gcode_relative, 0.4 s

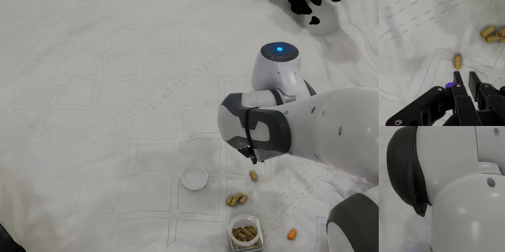R 659 -262 95, 0 0 -100, 32 95 0, 14. Camera 268 243 1011, 49 -37 -79, -61 -80 0

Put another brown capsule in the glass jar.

G91 G1 X0.0 Y0.3 Z-0.1 A0.0 B0.0 C0.0 S15.3
